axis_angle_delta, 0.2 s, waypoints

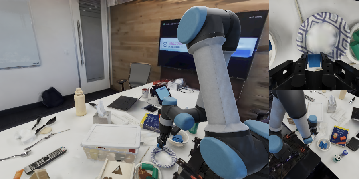R 370 -55 87, 2 1 -100, 0 100 1, 27. Camera 91 546 662, 62 -71 -34, -75 -66 3

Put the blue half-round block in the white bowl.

position: -0.1 -8.9 2.7; rotation: 0.16 -0.28 0.94 18.6; gripper: 0.0
